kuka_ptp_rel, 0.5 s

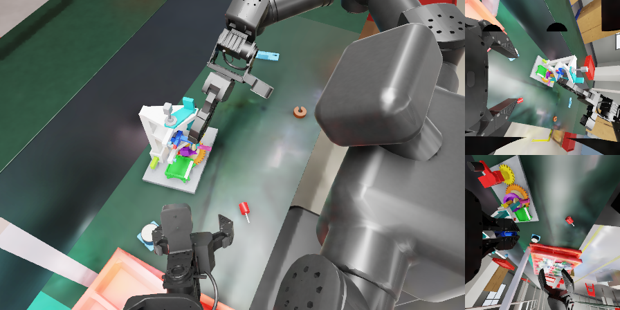R joints -84 -61 95 -102 31 -43 22, 415 -56 189, 12 71 -69, -14 70 70, 12. L joints -42 102 -58 -153 77 27 2, 297 136 190, 40 -58 -71, -82 -57 0, 108. Camera 101 321 886, 25 -46 -85, -88 -47 0

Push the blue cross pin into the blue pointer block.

R: PTP_REL {A1 -0.12, A2 0.06, A3 0.04, A4 -0.09, A5 -0.29, A6 -0.20, A7 0.42}
R: GRIP(0.0)
L: GRIP(107.7)
